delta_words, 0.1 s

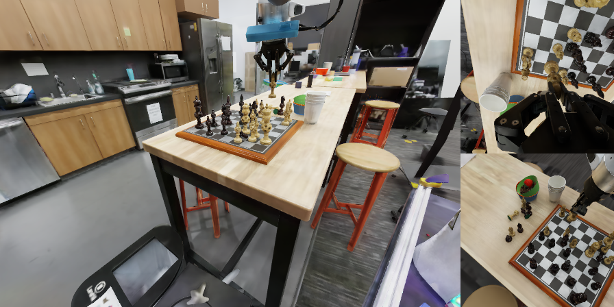R 154 78 682, 13 96 25, -92 3 38, 15. Camera 271, -1 49 87, 100 3 0

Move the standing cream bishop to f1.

R right 24 down 15 near 39 tipaway 2 cw 2 tipleft 1 close 15
